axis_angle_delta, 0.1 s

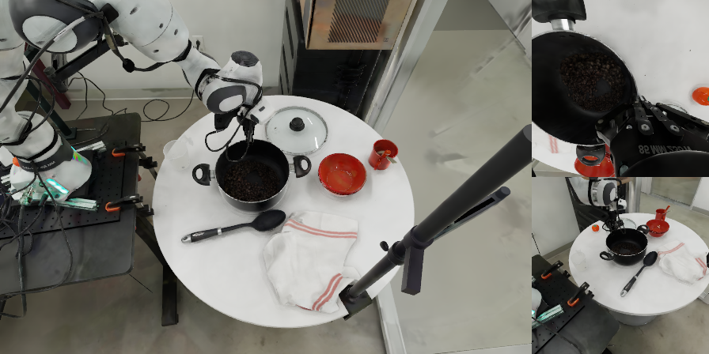R 571 61 98, -1 0 -100, 13 99 0, 4. Camera 500 -614 939, 10 52 -85, 98 -18 0

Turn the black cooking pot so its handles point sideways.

position: 3.7 0.3 -0.3; rotation: -0.02 0.00 -1.00 19.1; gripper: 0.0
